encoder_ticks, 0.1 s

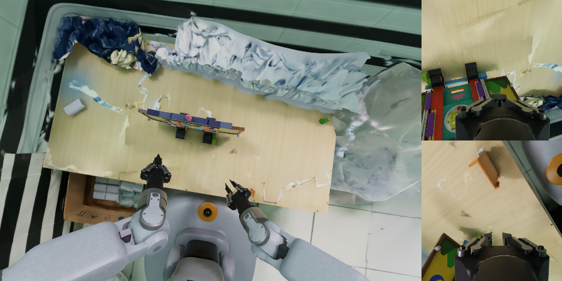R joints -113 -57 55 134 -66 7 -20, 371 -64 140, 38 36 -85, -78 62 -9, 19. L joints 100 58 -64 -134 19 -1 59, 437 204 235, 57 23 -79, 4 95 30, 0. Camera 473 15 987, 6 2 -100, 15 -99 -1
768,1395,2679,3577,1301,2130,1816,19,3182,2707,1317,527,2270,2032,2723,0

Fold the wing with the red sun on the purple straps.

768,1395,2679,3577,1301,2130,1816,20,3111,2626,1382,648,2144,1927,2684,0
